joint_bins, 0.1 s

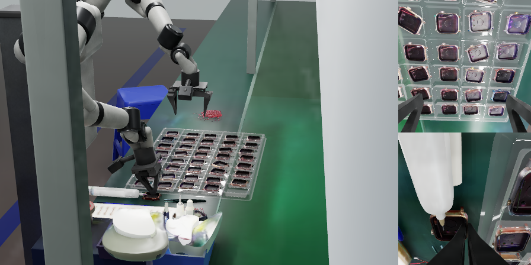R joints -30 66 -79 -132 -83 -14 -62, 243 -108 17, 19 -1 -98, 0 100 -1, 2. L joints -54 74 -75 -141 -6 57 -58, 300 187 155, -1 1 -100, -100 -1 1, 89. Camera 633 -1735 830, -15 92 -36, 99 16 0

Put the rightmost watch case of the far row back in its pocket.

129 128 127 127 122 131 128 0 128 128 128 128 128 128 128 253
